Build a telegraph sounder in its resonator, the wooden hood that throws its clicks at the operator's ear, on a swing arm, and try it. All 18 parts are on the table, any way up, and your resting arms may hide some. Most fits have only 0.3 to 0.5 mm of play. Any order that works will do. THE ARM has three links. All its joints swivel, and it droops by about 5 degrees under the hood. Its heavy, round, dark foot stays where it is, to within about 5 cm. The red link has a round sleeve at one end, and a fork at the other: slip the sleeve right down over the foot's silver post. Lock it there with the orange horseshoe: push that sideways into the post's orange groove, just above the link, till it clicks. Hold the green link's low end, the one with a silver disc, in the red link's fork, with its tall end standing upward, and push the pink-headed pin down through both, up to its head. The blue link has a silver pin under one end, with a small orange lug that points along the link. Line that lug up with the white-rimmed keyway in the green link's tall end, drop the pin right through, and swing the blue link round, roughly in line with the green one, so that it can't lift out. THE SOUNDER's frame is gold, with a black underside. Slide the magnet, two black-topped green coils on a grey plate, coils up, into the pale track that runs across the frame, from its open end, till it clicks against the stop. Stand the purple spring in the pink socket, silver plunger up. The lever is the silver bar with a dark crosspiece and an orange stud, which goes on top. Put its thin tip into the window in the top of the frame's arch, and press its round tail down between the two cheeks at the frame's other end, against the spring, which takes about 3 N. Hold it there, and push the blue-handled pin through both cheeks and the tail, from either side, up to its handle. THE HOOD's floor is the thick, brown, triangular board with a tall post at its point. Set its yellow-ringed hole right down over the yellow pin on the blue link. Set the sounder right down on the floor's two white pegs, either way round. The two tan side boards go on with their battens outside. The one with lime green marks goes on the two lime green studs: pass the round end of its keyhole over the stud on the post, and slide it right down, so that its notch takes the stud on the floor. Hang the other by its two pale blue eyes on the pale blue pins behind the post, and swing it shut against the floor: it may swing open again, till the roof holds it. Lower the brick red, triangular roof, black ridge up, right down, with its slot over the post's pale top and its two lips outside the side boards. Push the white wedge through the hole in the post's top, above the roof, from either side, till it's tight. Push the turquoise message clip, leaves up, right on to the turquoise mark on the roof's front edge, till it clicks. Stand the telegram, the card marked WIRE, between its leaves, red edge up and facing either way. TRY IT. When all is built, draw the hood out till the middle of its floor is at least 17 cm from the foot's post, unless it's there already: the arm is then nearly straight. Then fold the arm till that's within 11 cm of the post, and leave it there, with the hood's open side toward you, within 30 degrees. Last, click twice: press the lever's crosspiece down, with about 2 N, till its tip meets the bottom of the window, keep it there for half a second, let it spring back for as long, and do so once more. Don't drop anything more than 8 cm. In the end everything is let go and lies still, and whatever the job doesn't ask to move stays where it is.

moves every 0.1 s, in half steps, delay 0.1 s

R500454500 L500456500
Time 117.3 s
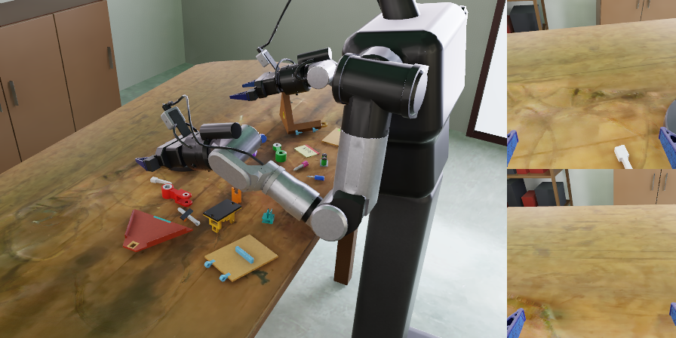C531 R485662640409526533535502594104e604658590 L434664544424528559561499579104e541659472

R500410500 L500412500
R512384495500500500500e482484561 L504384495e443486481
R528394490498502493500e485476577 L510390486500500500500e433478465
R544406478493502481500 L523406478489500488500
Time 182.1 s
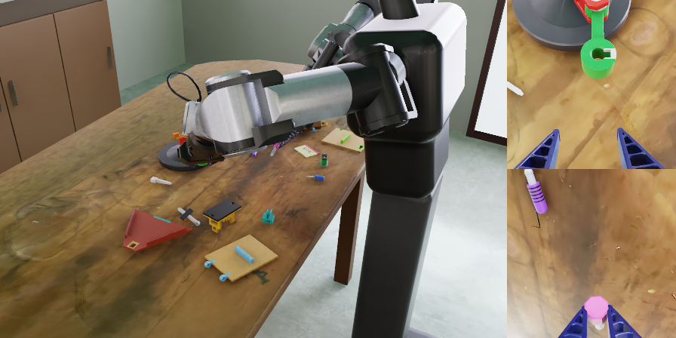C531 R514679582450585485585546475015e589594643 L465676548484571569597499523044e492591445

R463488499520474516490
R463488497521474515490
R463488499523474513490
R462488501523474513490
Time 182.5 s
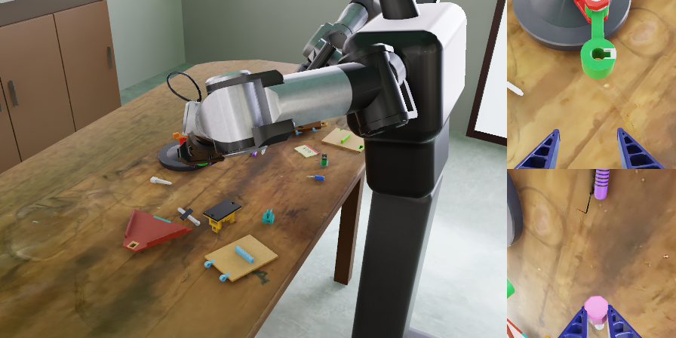C531 R506677582443581488582557500015e584593641 L465676548484571569597499523044e492591445

R462488501523474515490
R463488499525474516490
R463488497525474514490
R463488499526474512490
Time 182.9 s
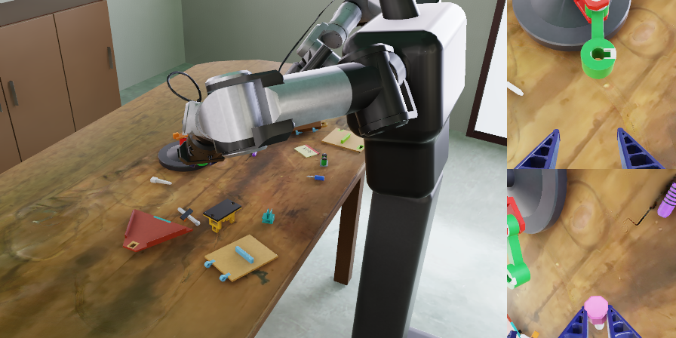C531 R498674582437577491573563526015e579592640 L465676548484571569597499523044e492591445

R462488501526476512490e479504492
R463488499525476514490e480506490
R463486499525478514490
R465488500528478512490
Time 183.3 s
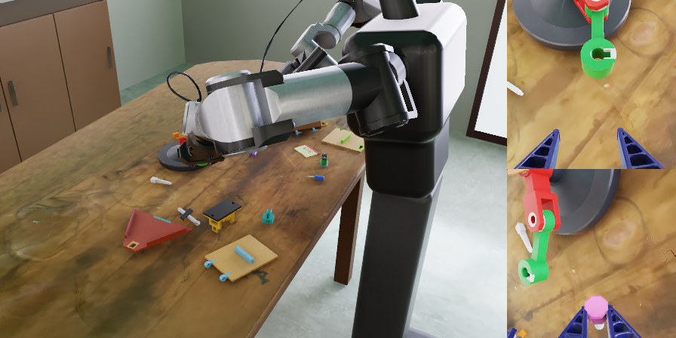C531 R490672582431572493560562550015e574592637 L465676548484571569597499523044e492591445

R463488499528478512490
R463488499528478510490
R463488499530478511490
R463488499530480511490
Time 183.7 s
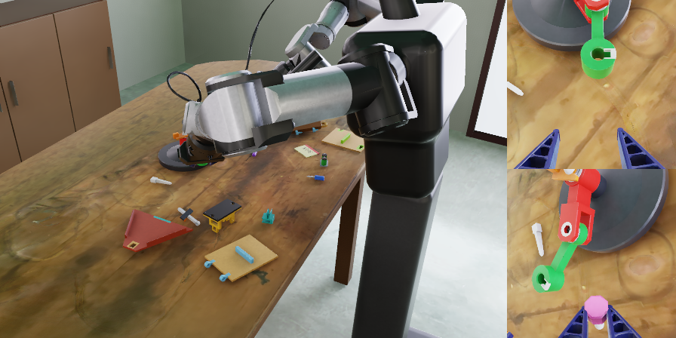C531 R482669582425567496544554572015e569590634 L465676548484571569597499523044e492591445

R464490502528480510490e479504485
R462486501530480511490e481504486
R462488501530482511490
R463486497530480511490
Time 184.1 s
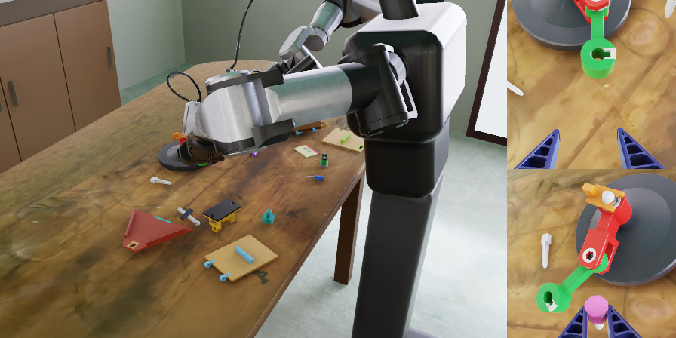C531 R474666582421561499528539588015e564590631 L465676548484571569597499523044e492591445

R464488502533482510490
R462488501533482510490
R463488499531482509490
R479494502519490506490
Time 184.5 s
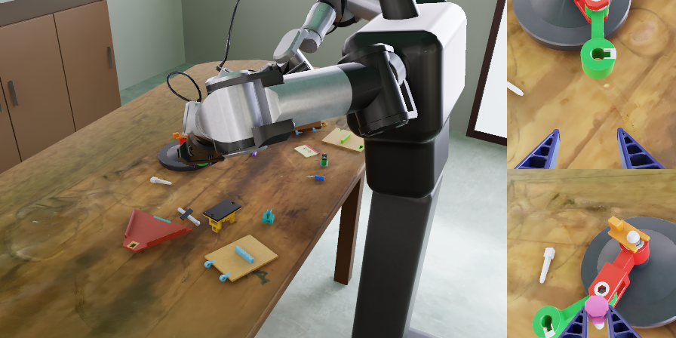C531 R466664582417555501514518597015e559589627 L465676548484571569597499523044e492591445

R482494499515492505490
R479494500519492506490
R477492499519492506490e490512491
R487498500514494502490e497514497
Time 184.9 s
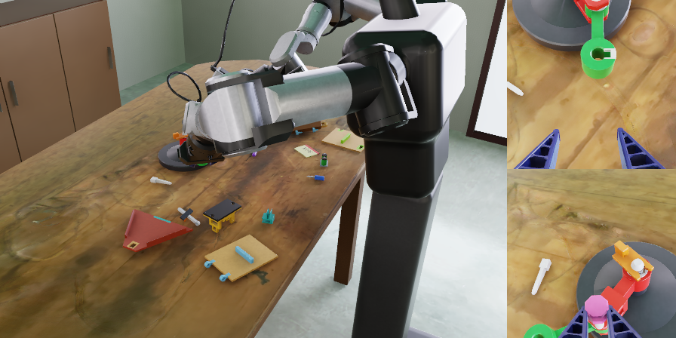C531 R462662582414552503507506600015e556589624 L465676548484571569597499523044e492591445

R492504500506498502490
R492510498504498501490
R492512500504498501490
R492514500506496502490
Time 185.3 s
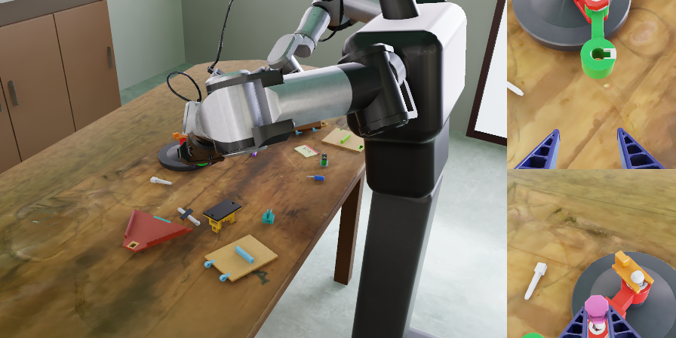C531 R460663582414550504506502600015e555591624 L465676548484571569597499523044e492591445

R494514498506496500490
R499510498
R501504498e501512502
Re503510503
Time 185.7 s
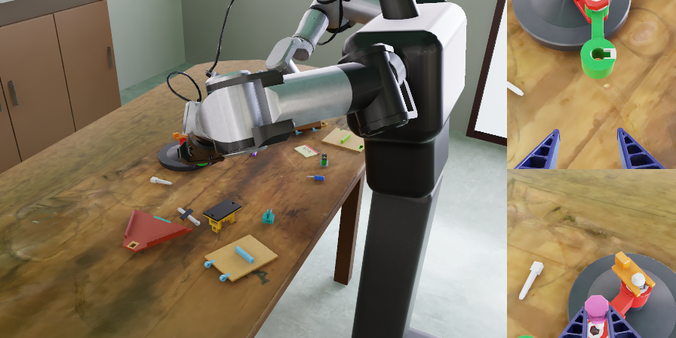C531 R459665582413550504504499600015e555592623 L465676548484571569597499523044e492591445

hold
hold
hold
R500506500501502496490
R499512498502502492490
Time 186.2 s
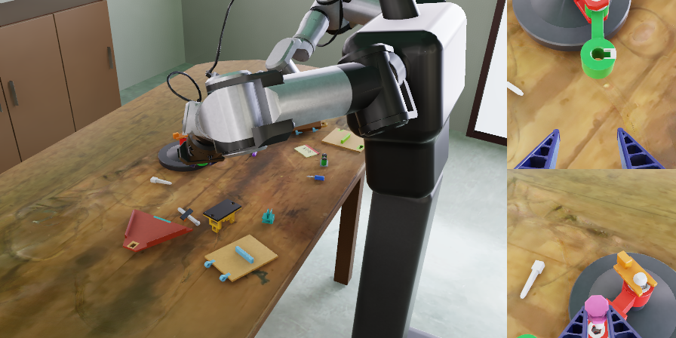C531 R460666582414551505505499600015e555593623 L465676548484571569597499523044e492591445

R497508495502500494490
R499510498
R501514498
R501514496
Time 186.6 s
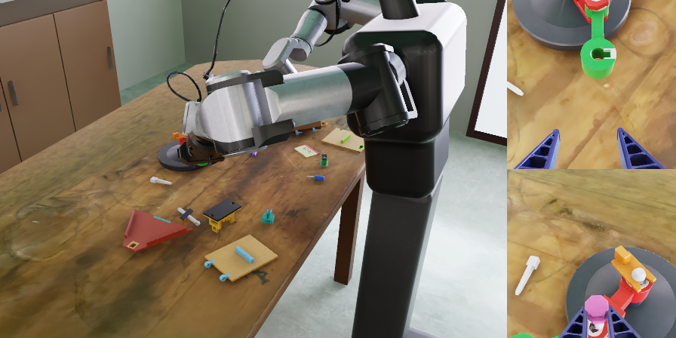C531 R459667582415553505505498600015e553593621 L465676548484571569597499523044e492591445

R503516497
R502520499
R502516499e503522503
R502516501e505522504
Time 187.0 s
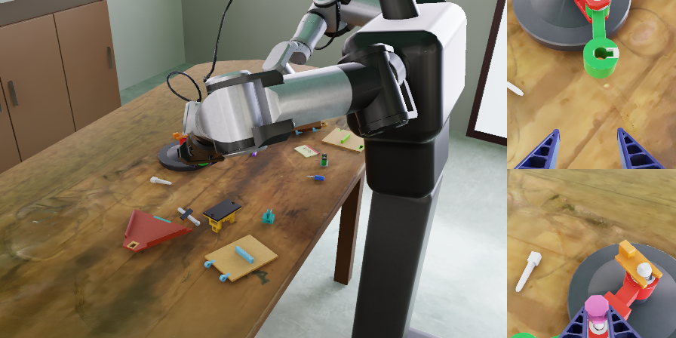C531 R459670582416554505505498600015e553595621 L465676548484571569597499523044e492591445

R500514500
R500512500
R500512500
R500514500
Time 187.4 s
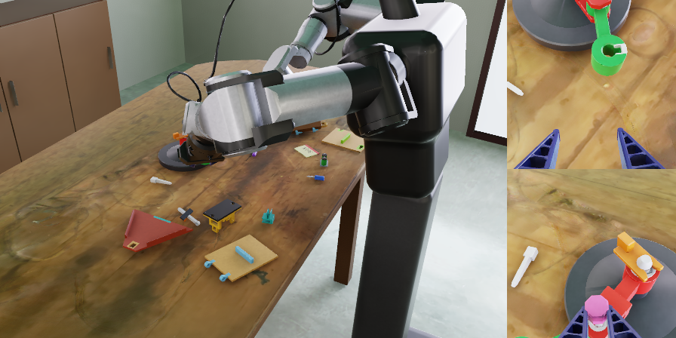C531 R459672582415553505505499600015e554598621 L465676548484571569597499523044e492591445

R500514500
R500514500
R500516500
R502514501
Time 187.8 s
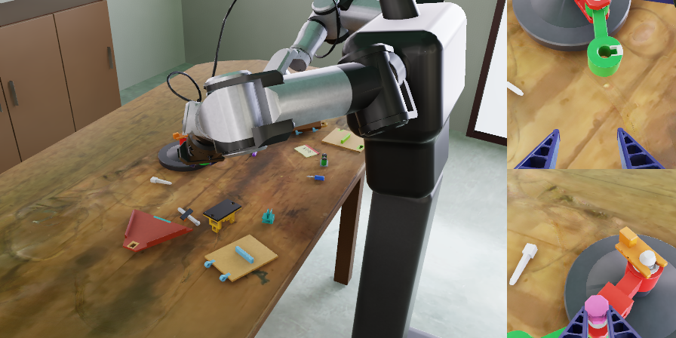C531 R459674582415553505505499600015e554599621 L465676548484571569597499523044e492591445

R501512502
R502512501
R503510503
R505510504
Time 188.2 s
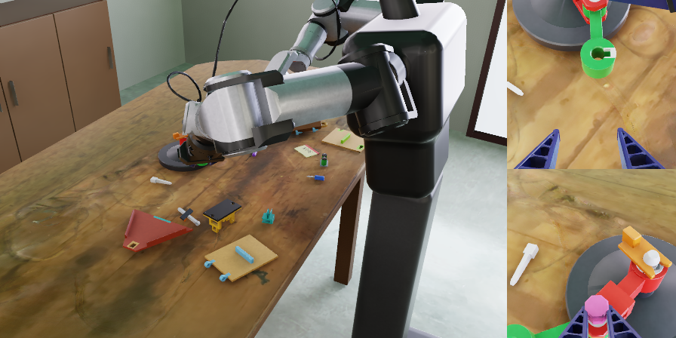C531 R459675581415553505504499600015e554600621 L465676548484571569597499523044e492591445

R505510504
R505510504
R505510504
R505510504
R505510504
R505510504
R505514504
R505518504
R505518504
R507520506
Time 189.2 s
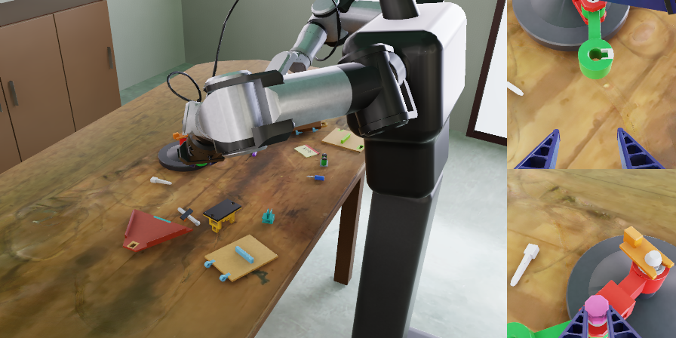C531 R458675581415552504504499600015e554601621 L465676548484571569597499523044e492591445

R507518506
R507514504
R507514506
R507514506
R507514506
R507514506
R507514506
R507514506
R507508504
R507502504
R507502504501500498514
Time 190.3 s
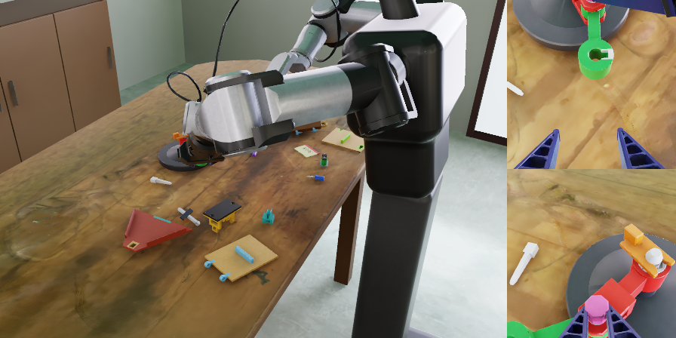C531 R459676581415553505505499600015e554601620 L465676548484571569597499523044e492591445

R506504502501500498507
R502504501
hold
hold
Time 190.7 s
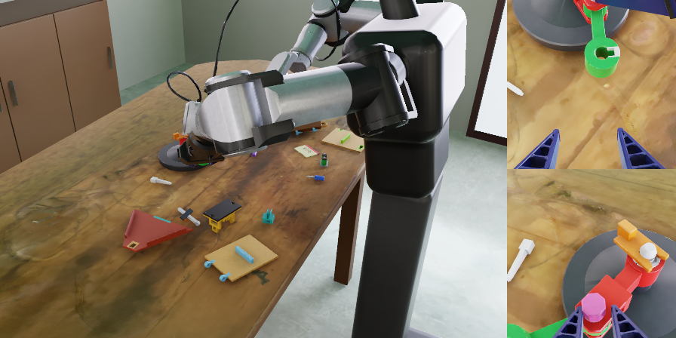C531 R459676582416553505505499600022e554601621 L465676548484571569597499523044e492591445

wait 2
R516494496 L473500486
R530486496 L448500472
R525488499 L448500472
R526486489500496500500 L452502473
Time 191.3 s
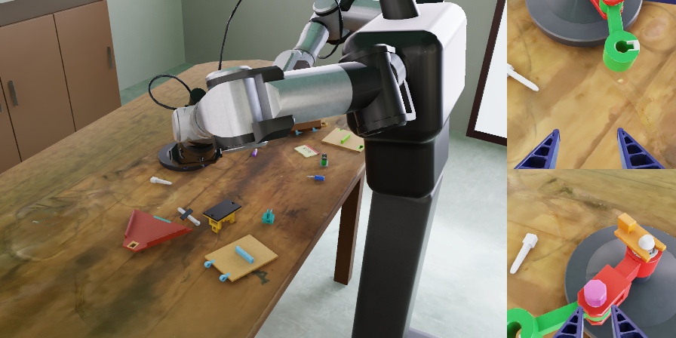C531 R464675581416554505505499600022e555600623 L459676544484571569597499523044e492590445

R533482479 L445502469
R527486481500496500500 L452502473
R522498463501484498507e508504509 L453500476
R524504447501474496507e508504507 L446502469
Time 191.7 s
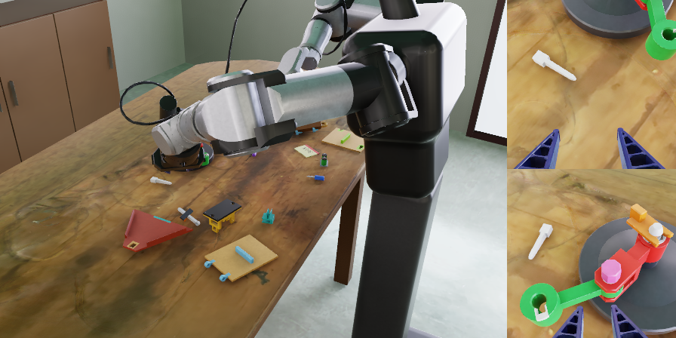C531 R469672576416554500498497600024e556598624 L449675539485571569598499522044e493591444

R521506452499480496500 L454502474
R519506456499480496507 L480502490
R524508440499472496506
R519506456501480498500
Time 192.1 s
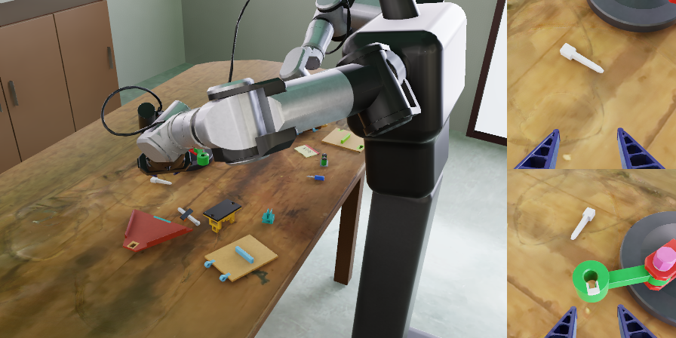C531 R474674564419557484480498598034e557599625 L443675536484571569597500523044e493594444

R519506458501480498507e504510501
R526508441501472498507e504512501
R520506454498480499500
R520506454498480499507
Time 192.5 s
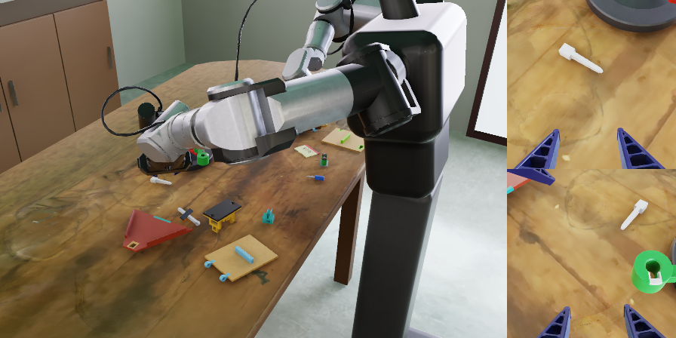C531 R478675555423558473465498594040e557599624 L443676536484571569597499523044e493594444

R526510439499472498506
R520506454500480500500
R517506457499480502507e499514496
R525510443498472501507
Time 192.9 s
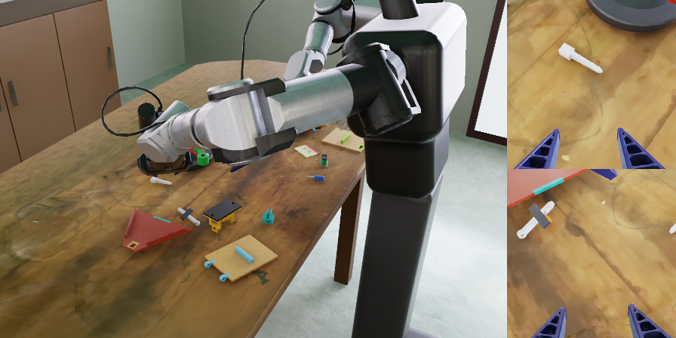C531 R482677545429558460449498586049e556600623 L444676536484571569597499523044e493594444

R520506454498480499500
R516508459500482500507
R518506453498478501506
R519506458498480501500e498516493
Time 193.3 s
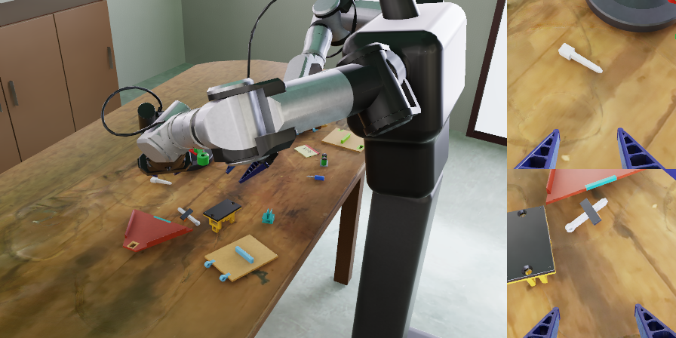C531 R487678534437557447436499576058e555601622 L444676536484571569597499523044e493594444

R509504478499490502500e502516499
R508502479498492501506
R509502476498490501506
R509504478498490501500
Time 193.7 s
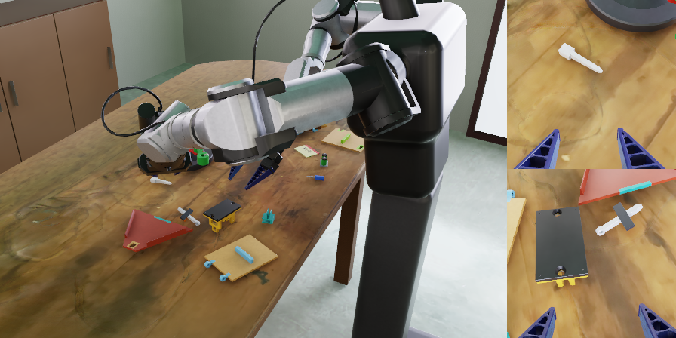C531 R489679529441555442429499571063e554603621 L444676536484571569597499523044e493594444

R508506481499492502500
R506504487500494500500
R506504485500494500500
R504502487499494502500
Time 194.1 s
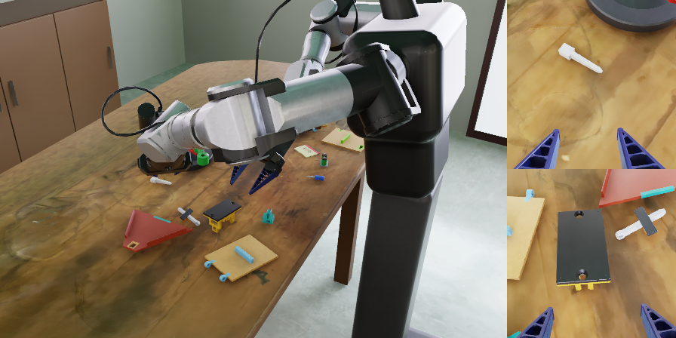C531 R490680525443555438426499567063e553604619 L444676536484571569597499523044e493594444

R506502485499492502500
R505502491
R501502496
hold
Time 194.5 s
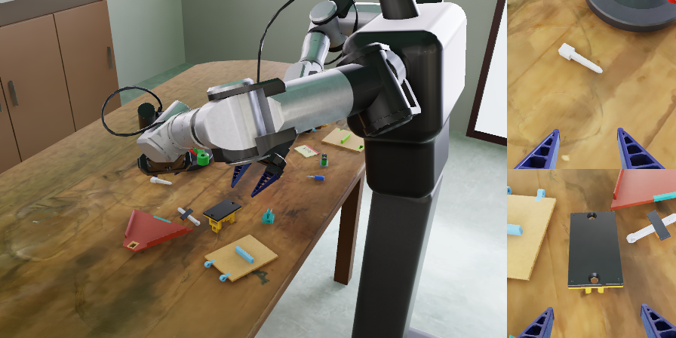C531 R491680523445554436424499565063e554606619 L444676536484571569597499523044e493594444

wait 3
R499504498492498506500
R497508497484498512500
R497510503488502505500
R498504506
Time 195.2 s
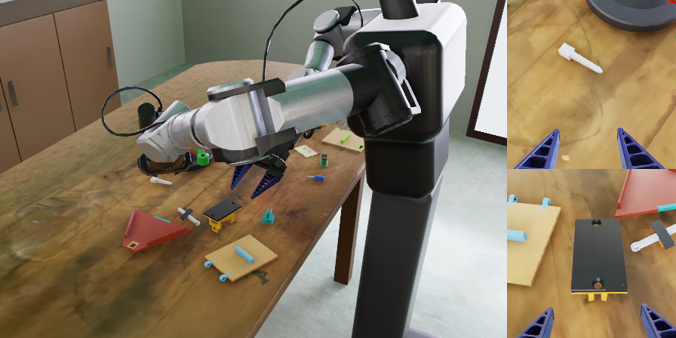C531 R491682523444547432423499564063e557612620 L444676536484571569597499523044e493594444

R498496501
hold
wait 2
R489508488
R482514478
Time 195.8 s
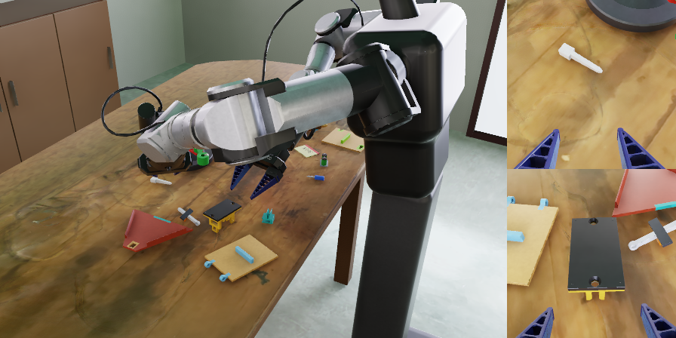C531 R490682522443547432423499564063e557614620 L444676536484571569597499523044e493594444

R483512480
R486510485
R488510486
R489510486
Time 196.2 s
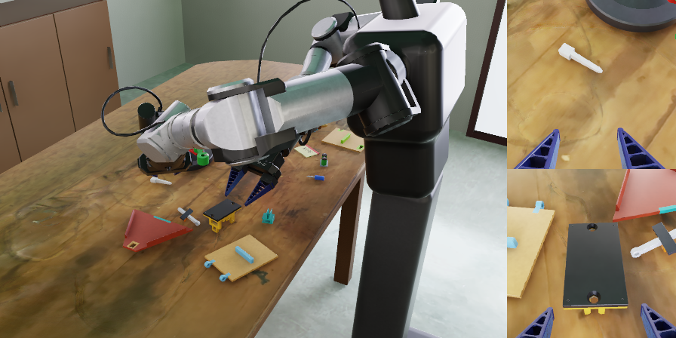C531 R487684518443547432423499564063e555616616 L444676536484571569597499523044e493594444

R490508491
R491506489
R491506489
R491506489
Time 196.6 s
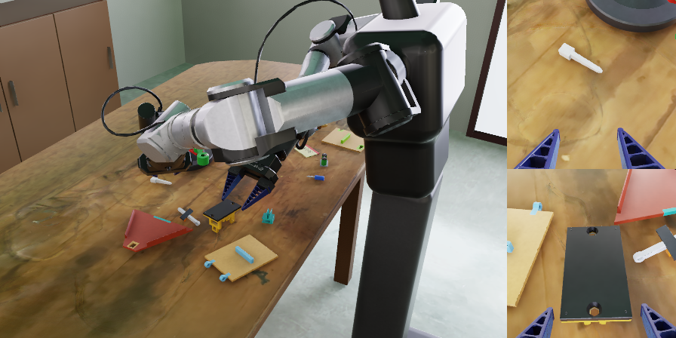C531 R485686516443547432423499564063e554617613 L444676536484571569597499523044e493594444

R492506491
R497502495
hold
R501500498500502500460
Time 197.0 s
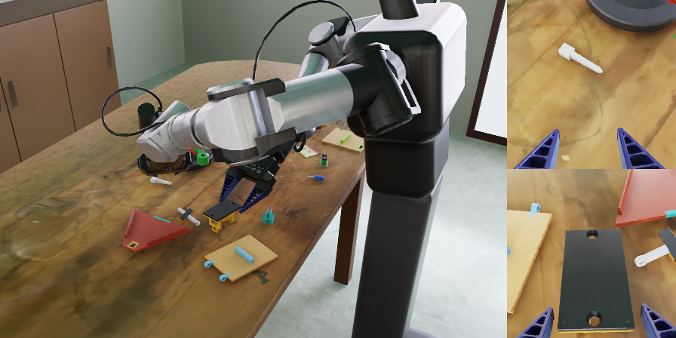C531 R484686515443547432423499564063e553618612 L444676536484571569597499523044e493594444

R501500498500502500460
R501500498498500499460
R501500498500500500460
R500500500500502500460
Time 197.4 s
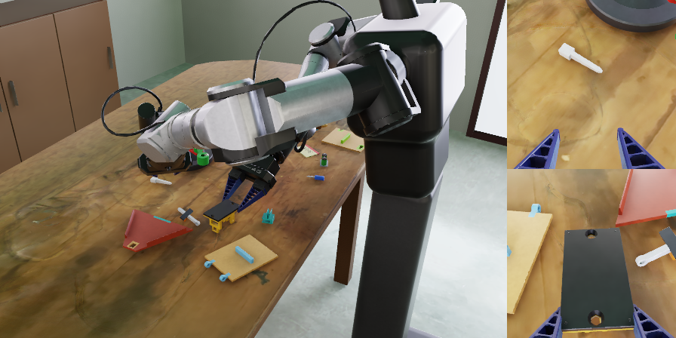C531 R484686515443547432423499564048e553618612 L444676536484571569597499523044e493594444

R500500500500500500460
hold
hold
hold
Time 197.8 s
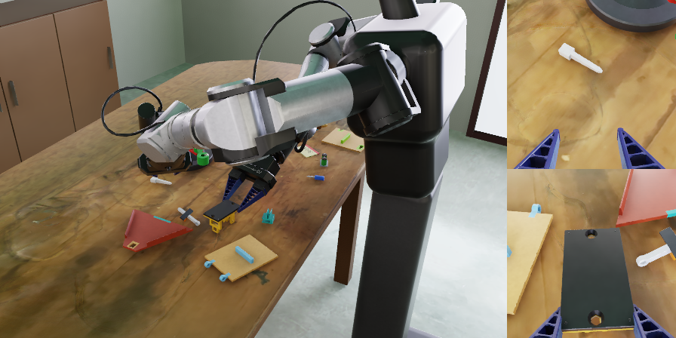C531 R484686515443547432423500564048e553617612 L444676536484571569597499523044e493594444

hold
R499476502
R499452502
R500448506495508496490 L508490500502492488500
R504458514489516488490 L516480501504482474500
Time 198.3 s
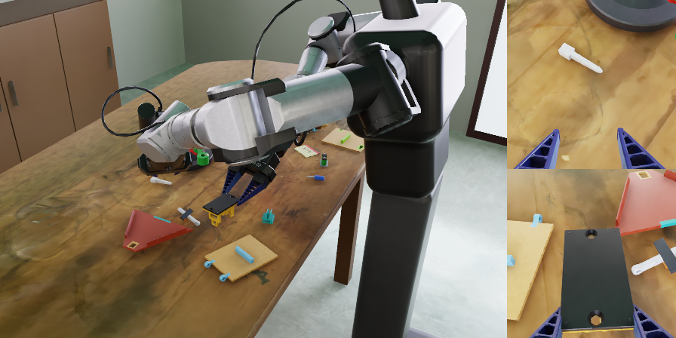C531 R484680516442547433425501566048e553613614 L445675536485571569597495526044e493593444

R503468518482520482490 L518472501502478471500
R501472517480524482490 L518472501502478471500
R503478518481526480490 L520472504502480471500
R504478514479524479490 L518474501502478471500
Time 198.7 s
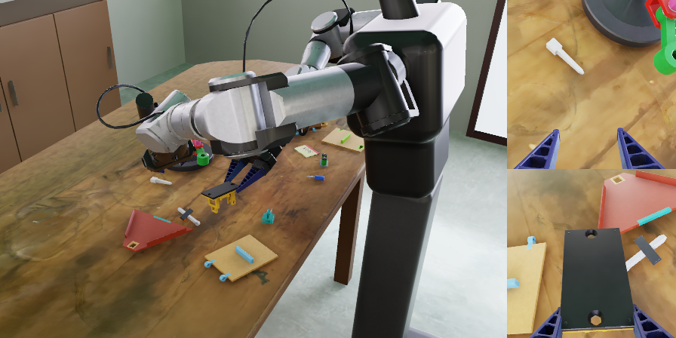C531 R485674520437547438439521577048e555612618 L449670536490572568587473541044e493590443

R502476515479522479490 L518474501502478473500
R503478518480522477490 L520474502500478473500
R503478518480522477490 L520474502500478473505
R504478516480522477490e519510514 L518472501500478473505
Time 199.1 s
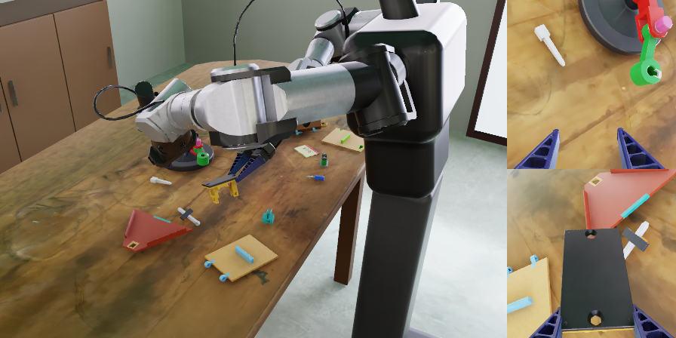C531 R485670524435549441458541581048e558612621 L453665537494574567571456555046e493586443

R502478515480522477490e519510514 L518474501500478473500
R501478517478522477490 L518474501500478473500
R501478519478520477490 L520474502500478473500
R503478518478520477490 L518472501500478473500
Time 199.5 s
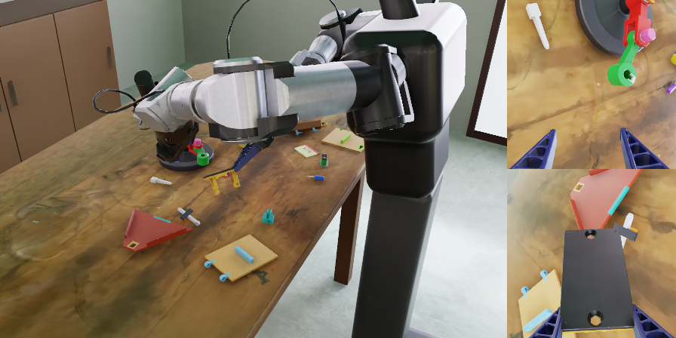C531 R486667528435552444481560578048e561612624 L457660537498575567550443565048e494583443

R501476517478520477490 L520474502498478472500
R502478515478518477490 L518474501498476472500
R501478517478518477490 L520474502498476472505
R501474517478516477490 L519474499497478474505
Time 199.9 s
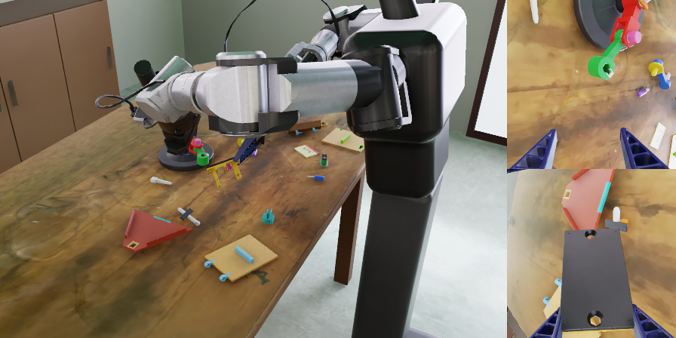C531 R487663531437555445504573568048e563610627 L461654538503575566524436573050e494581442

R501474517476516476490 L520474502497478474500
R499474518475516478490 L518474501496476472500
R499478518475514478490 L520474502495476474500
R499476518476514476490 L518474501495476474500
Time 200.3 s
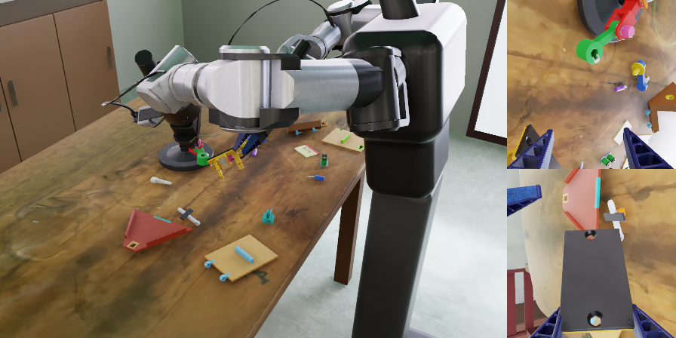C531 R488659535441556441525582552048e566606630 L466649538507576564497436576052e495578442

R498478520476514476490e517492513 L520474502495478474500
R499478518473514477490e519498514 L518474501495476474500
R498478520471514477490 L518474501495476474500
R498478520473512479490 L519474499493478475500
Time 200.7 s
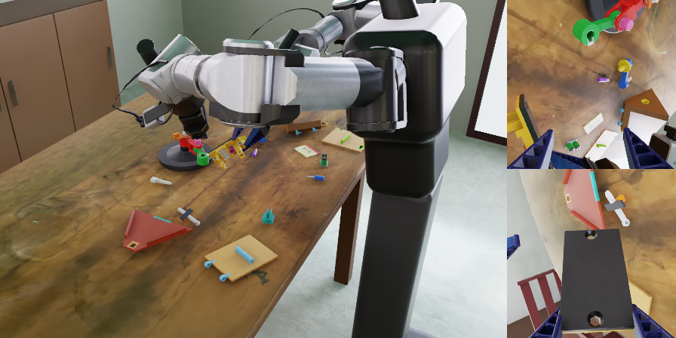C531 R489654538446554436545583532048e569604633 L470644539511576563470442576052e496576442

R498480520473512479490 L519474499493476475505
R498480520471512479490 L520472502493476475505
R498480522471512479490 L520474502493476475500
R500480521471512479490 L520474502493476475500e503500497
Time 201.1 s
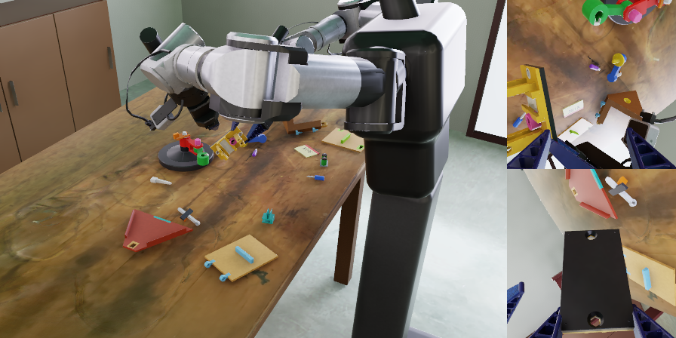C531 R489650541449549429560579511048e574606635 L474638539515577562446454571057e497574441

R500478521468510480490 L521476500493476475500e503500497
R500480521468510480490 L518474501493476475500
R498480520466510482490 L518474501491476474500
R499478518465508483490 L518474501491478474500
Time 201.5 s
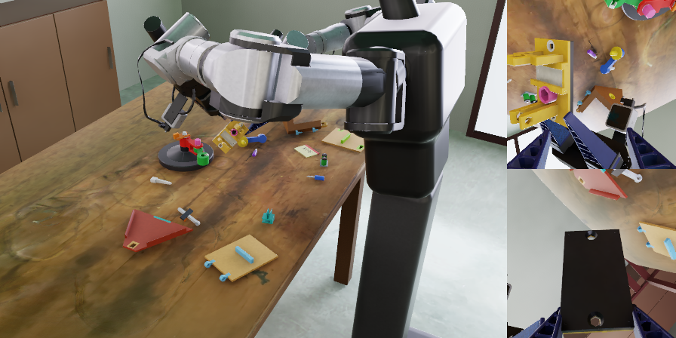C531 R490646545451538422571569489048e580614635 L478633540519578560426471561057e497573441

R498480520465508483490 L512484502496488486500
R501480519467508484490 L502494501
R501480519465508485490
R501478519464508487490e527550481
